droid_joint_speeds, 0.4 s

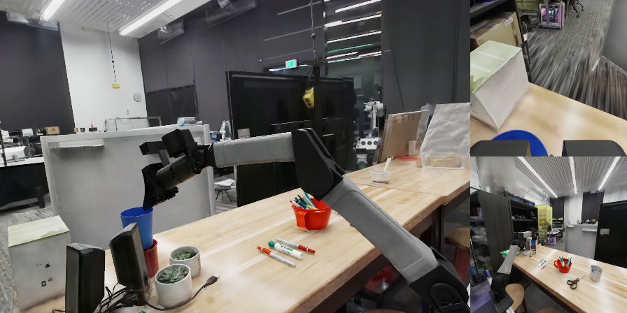R joints 23 136 132 -19 -5 1, 604 277 174, 80 44 -41, 46 -88 -5, 3. Camera -85 522 381, 77 -63 -12, -64 -76 -7

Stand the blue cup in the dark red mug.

[0.00, 0.03, -0.15, 0.12, 0.01, -0.01, 1.00]
